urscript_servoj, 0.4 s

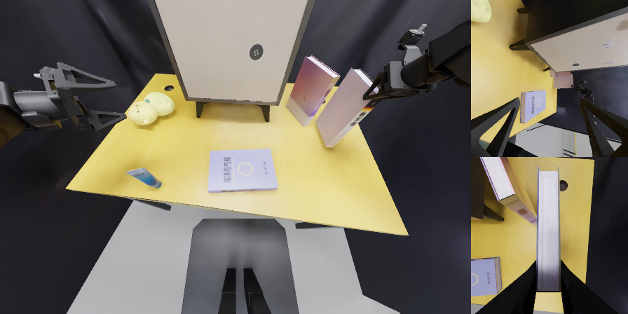R joints -76 69 77 -108 -85 -41 66, 571 -382 243, 43 -1 -90, -4 -100 -1, 29. L joints 0 -66 8 110 134 19 -47, 506 326 272, 56 -75 -34, 0 -41 91, 99. Torso joints 94. Base. Camera 221 24 491, 50 0 -87, 0 -100 0
servoj([-1.3289, 1.2112, 1.3381, -1.8906, -1.4784, -0.7117, 1.1587]) # right
rq_move(180) # right
servoj([-0.0069, -1.1467, 0.1316, 1.9204, 2.3447, 0.3377, -0.8241]) # left
rq_move(2) # left
set_torso([0.094])
set_base([0.000, 0.000, 0.0000])

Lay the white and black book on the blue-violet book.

servoj([-1.3193, 1.3371, 1.2784, -2.0230, -1.6426, -0.7291, 1.0860]) # right
rq_move(255) # right
set_base([0.000, 0.000, -0.0004])
